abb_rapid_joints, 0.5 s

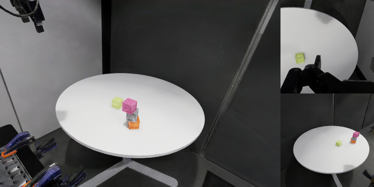R joints 11 -52 6 -152 16 117 9, 331 149 450, 24 24 -94, -6 97 23, 84. Camera 104 -481 522, 74 48 -47, 59 -80 11
MoveAbsJ [10.7,-51.9,6.1,-152.1,16.4,117.0,8.7], vmax, fine, tool0;
g_MoveTo 83.8;

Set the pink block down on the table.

MoveAbsJ [3.5,-27.6,-2.3,-147.4,8.6,128.0,-3.9], vmax, fine, tool0;
